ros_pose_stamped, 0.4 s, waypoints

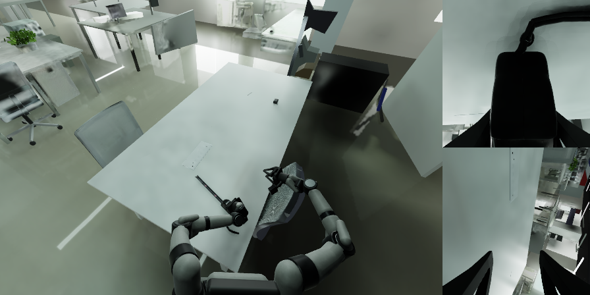R 578 -187 288, 55 71 -43, 16 42 89, 44. L 476 17 65, 42 44 -79, -72 70 1, 42. Camera -58 60 1185, 68 2 -74, 4 -100 1
right_pose: {position: {x: 0.5778, y: -0.1875, z: 0.2875}, orientation: {x: 0.222, y: 0.816, z: 0.492, w: 0.206}}
right_gripper: {position: 0.0444}
left_pose: {position: {x: 0.4757, y: 0.0168, z: 0.0650}, orientation: {x: -0.367, y: 0.873, z: 0.130, w: 0.293}}
left_gripper: {position: 0.0419}

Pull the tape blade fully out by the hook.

right_pose: {position: {x: 0.5779, y: -0.1876, z: 0.2873}, orientation: {x: 0.222, y: 0.816, z: 0.492, w: 0.206}}
right_gripper: {position: 0.0450}
left_pose: {position: {x: 0.4792, y: 0.0181, z: 0.0591}, orientation: {x: -0.393, y: 0.864, z: 0.137, w: 0.283}}
left_gripper: {position: 0.0000}
